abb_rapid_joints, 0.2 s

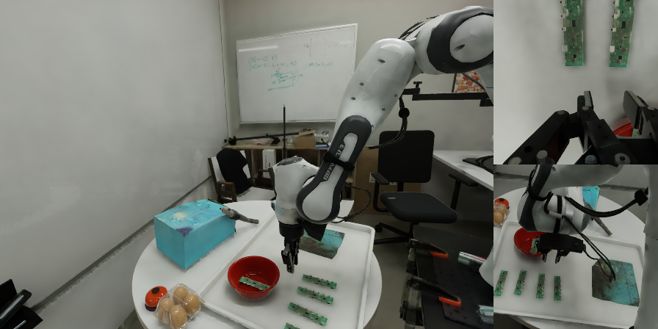R joints 24 34 -9 -124 11 157 4, 527 131 76, -2 -2 -100, -7 100 -2, 38. Camera 302 740 590, 50 -82 -27, -86 -51 -5
MoveAbsJ [24.4,34.2,-9.0,-124.5,10.9,156.9,4.3], vmax, fine, tool0;
g_MoveTo 38.4;

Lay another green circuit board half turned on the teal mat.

MoveAbsJ [22.2,29.6,-7.3,-134.3,11.8,163.9,1.0], vmax, fine, tool0;
g_MoveTo 38.1;
